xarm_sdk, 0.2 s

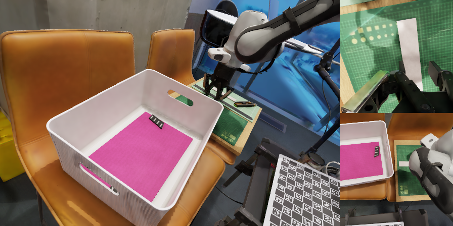R 609 -245 72, 0 3 -100, -99 15 0, 42. Camera 455 442 440, 33 -73 -60, -77 -57 27
arm.set_servo_cartesian([609.1, -244.9, 71.6, 179.9, 1.5, -98.8])
arm.set_gripper_position(419)

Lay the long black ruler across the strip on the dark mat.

arm.set_servo_cartesian([602.7, -262.8, 82.1, 179.6, 1.1, -112.7])
arm.set_gripper_position(417)
